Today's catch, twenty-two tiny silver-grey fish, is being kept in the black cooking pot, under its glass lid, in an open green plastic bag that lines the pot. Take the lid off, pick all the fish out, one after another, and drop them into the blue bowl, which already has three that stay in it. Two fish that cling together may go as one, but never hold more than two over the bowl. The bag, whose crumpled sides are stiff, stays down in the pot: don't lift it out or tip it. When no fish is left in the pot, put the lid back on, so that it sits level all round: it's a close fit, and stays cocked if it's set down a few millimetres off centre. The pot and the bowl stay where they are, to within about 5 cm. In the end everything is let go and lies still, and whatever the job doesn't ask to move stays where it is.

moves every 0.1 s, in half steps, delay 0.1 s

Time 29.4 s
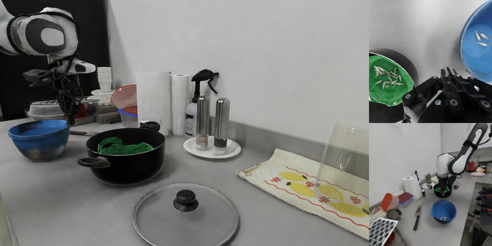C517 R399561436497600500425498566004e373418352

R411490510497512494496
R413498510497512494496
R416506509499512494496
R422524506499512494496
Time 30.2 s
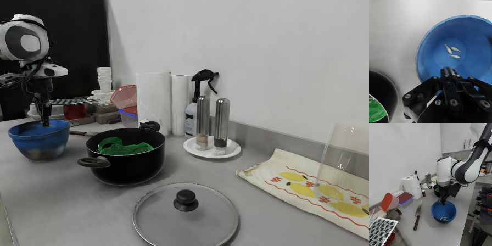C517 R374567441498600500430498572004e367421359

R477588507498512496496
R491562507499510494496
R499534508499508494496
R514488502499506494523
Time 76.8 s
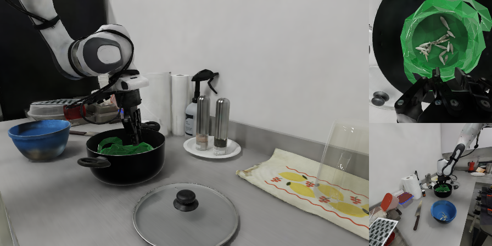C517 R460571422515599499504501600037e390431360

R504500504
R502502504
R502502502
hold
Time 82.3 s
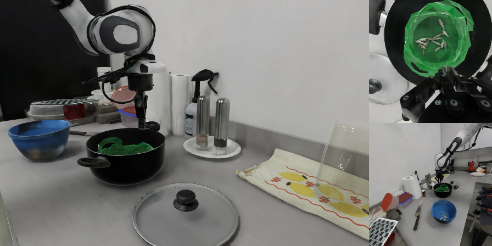C517 R464559426500600500491500600013e394430354

R496502496
hold
hold
hold
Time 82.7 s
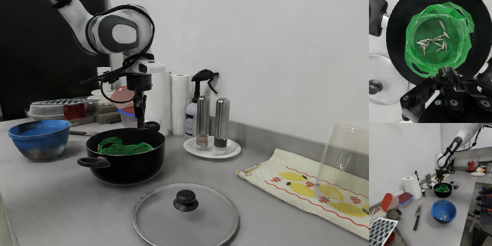C517 R463559425499600499491501600013e394430354

R504500502
R504500504
R504500502
R504500502
R504500502
R479500506
R453502511500504500490
R425502516500506500490
R407500518500510498490
R399498519500512498490
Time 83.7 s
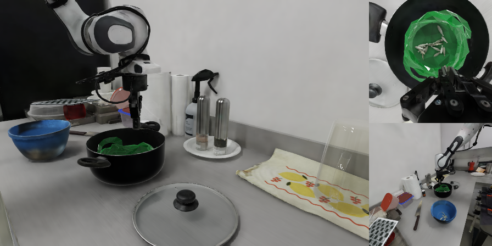C517 R456560427499600500492500600013e392428354

R399496515500514498490
R401494513500514498490
R405494510500514496490
R405496510500514496490
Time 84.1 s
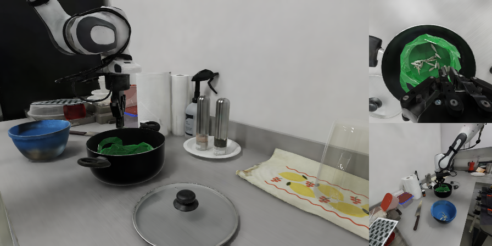C517 R442560430498600500496500600013e386425354

R405496510500514496490
R405496510500514496490
R407496512500514496490
R409496512500514496490
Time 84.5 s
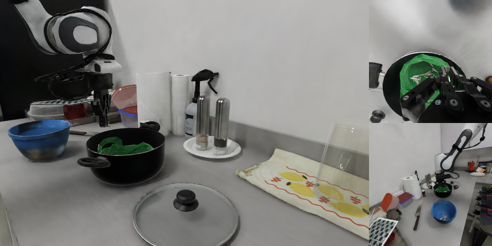C517 R427560433498600499501501600013e380422354

R409496512500512496490
R411496512500512496490
R411496512500512496490
R411496514500512496490
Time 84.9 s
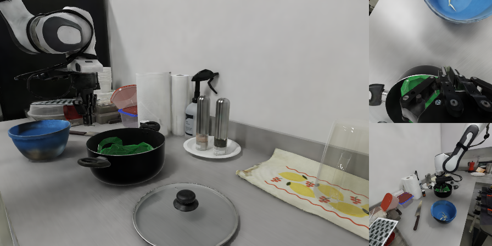C517 R413560435498600499506501600013e375420354

R411494514502512496490
R411494514502512496490
R411496514501514494490
R411496514499514494490
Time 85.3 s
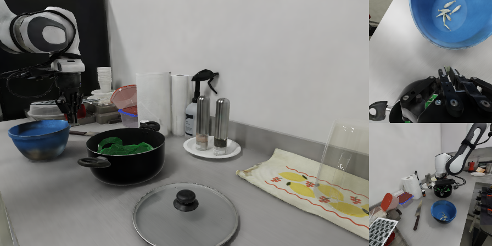C517 R399560437498600500511501599013e371418354

R411498516499512494490
R413506516500512496490
R415514517502512496490
R423532516502512496490
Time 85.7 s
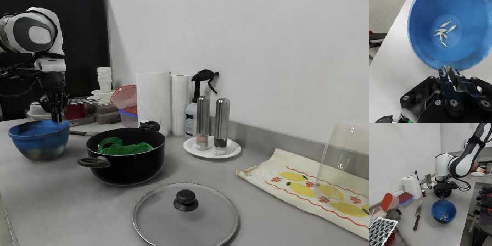C517 R387560439498600499515501599013e367418355

R429546516502512496490
R439566515500512496490
R449582516500512496490
R462592516500512496490
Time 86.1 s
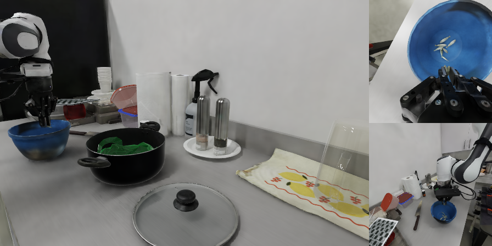C517 R376565440498600500519501598013e364419358

R472596517500512496490
R488572517500510496490
R500544520499506494490
R516498520501506494514
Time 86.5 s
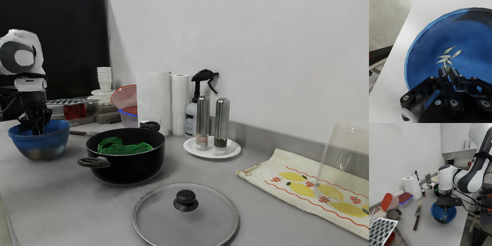C517 R370577439497600499524502597013e364423364

R528460519501508494514
R538436514501510494514
R547420503500512496505
R558418494498514496493
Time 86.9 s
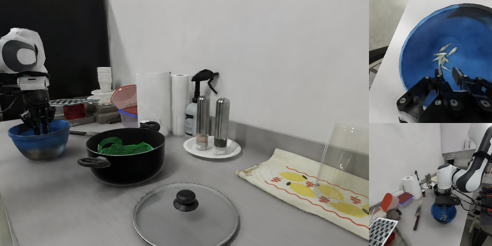C517 R373571442499600501526499597027e364422363

R567422485496514498493
R576438478496512498500
R582454473496510500500
R585472471496510500500
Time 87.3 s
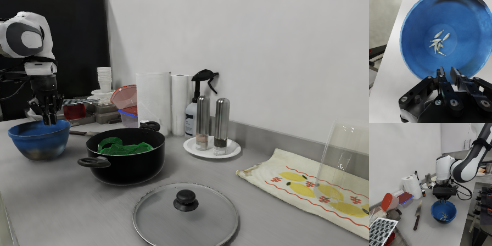C517 R384561441500600501532499595020e365418356

R587486470496510500500
R588494472496510500500
R588498474496508500500
R588498476496508500500
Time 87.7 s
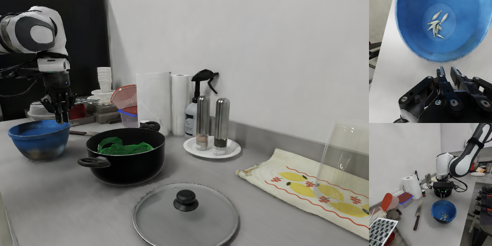C517 R397560436501600501537499593020e368417353

R588496480496508502500
R591496484498508502500
R591498488498508502500
R593500488496508500500
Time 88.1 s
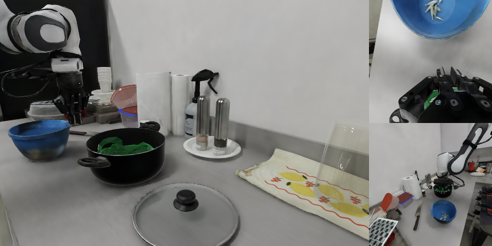C517 R410559432500600502541498591020e371417352

R593504488496508500500
R593508490496508502500
R594510492496510502500
R596512492496510502500
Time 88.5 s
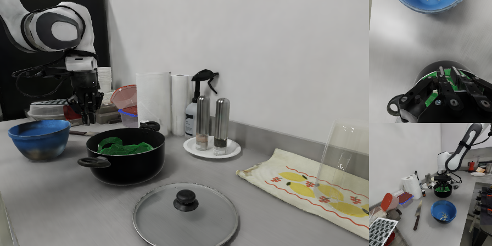C517 R423558429501600502545498589020e375418351

R598512491496508502500
R596516492496508502500
R596520492494508503500
R594530494494508503500
